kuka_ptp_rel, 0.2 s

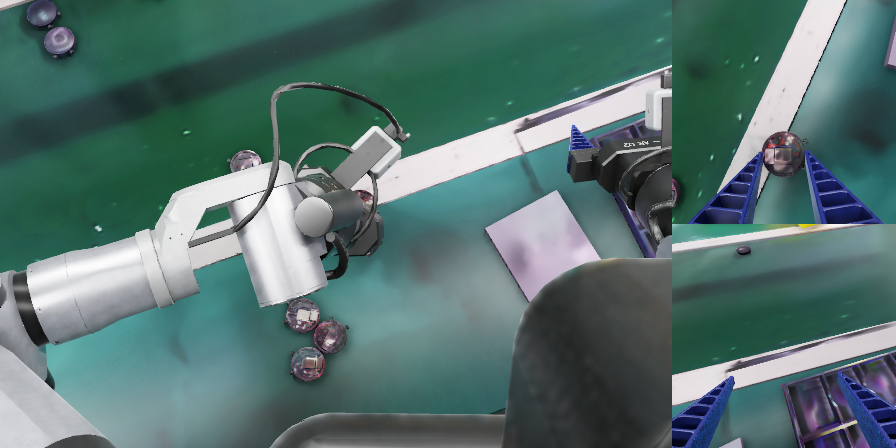R joints 2 -8 0 -119 -12 56 -95, 434 -232 95, 79 9 -60, 12 -99 1, 103. L joints -38 52 -59 -118 35 60 59, 343 86 53, 36 -33 -87, -69 -72 -1, 41. Camera 95 114 950, 24 0 -97, 0 -100 0

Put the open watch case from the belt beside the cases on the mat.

L: PTP_REL {A1 5.83, A2 4.31, A3 -2.52, A4 -8.02, A5 -5.41, A6 -1.72, A7 0.85}
L: GRIP(30.1)
